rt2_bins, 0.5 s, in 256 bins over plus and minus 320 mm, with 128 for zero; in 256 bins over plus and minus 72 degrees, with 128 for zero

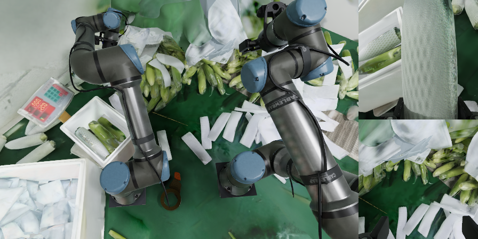R 376 -304 680, 49 1 -87, 2 -100 0, 88. L 633 384 337, -62 36 -69, 75 51 -41, 62. Camera -195 13 1270, 46 -2 -89, -7 -100 -1

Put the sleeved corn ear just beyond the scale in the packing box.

0 128 128 128 128 128 128 0 115 137 130 132 118 150 191
